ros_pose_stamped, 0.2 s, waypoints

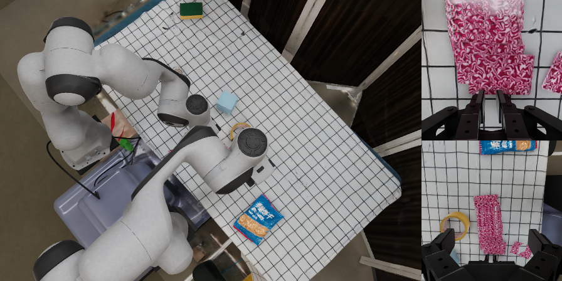R 335 -250 317, 2 2 -100, -100 2 -2, 85. L 347 -24 43, 0 0 -100, -100 4 0, 15. Camera 147 -318 1345, 16 17 -97, 75 -66 0
right_pose: {position: {x: 0.3347, y: -0.2504, z: 0.3169}, orientation: {x: -0.700, y: 0.714, z: 0.000, w: 0.015}}
right_gripper: {position: 0.0849}
left_pose: {position: {x: 0.3473, y: -0.0239, z: 0.0432}, orientation: {x: -0.692, y: 0.722, z: 0.002, w: 0.000}}
left_gripper: {position: 0.0152}

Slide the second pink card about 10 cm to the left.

left_pose: {position: {x: 0.3408, y: -0.0284, z: 0.0377}, orientation: {x: -0.692, y: 0.722, z: 0.001, w: 0.002}}
left_gripper: {position: 0.0151}
